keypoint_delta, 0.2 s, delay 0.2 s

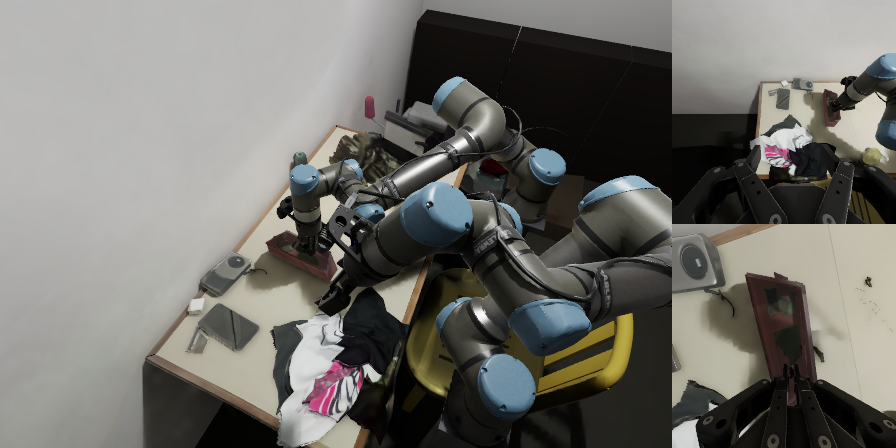R -80 969 713, 0 100 0, 65 0 76, 9. L -11 609 371, -46 86 21, 42 0 91, 87. Camera 1050, 0 76 65, 100 0 0

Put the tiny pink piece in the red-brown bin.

R501527501505499506494500494
